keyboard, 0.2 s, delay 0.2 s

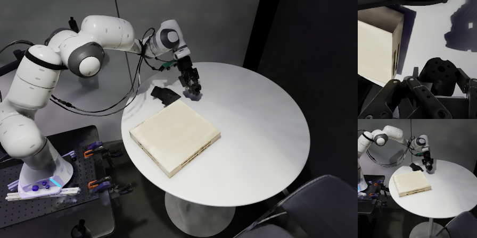R 78 757 855, 38 78 -49, 54 24 81, 58. Camera 837, 0 75 66, 100 0 0

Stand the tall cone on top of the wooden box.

> a18 r8 s23 i1 j8 x40
